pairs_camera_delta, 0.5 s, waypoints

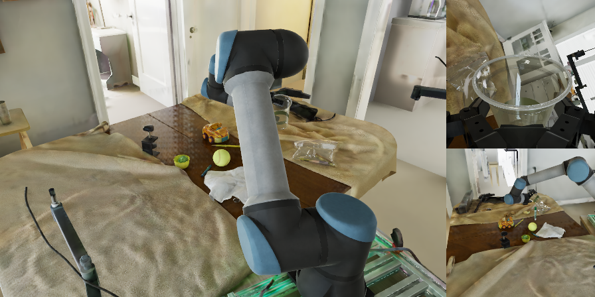R 208 -136 1198, 93 34 -14, 7 -54 -84, 79. Camera 652, 0 -87 -49

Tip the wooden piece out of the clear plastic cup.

position x=-23 y=+57 z=-73 rotation rx=+38.7 ry=+10.8 rz=-2.2 grip=+1
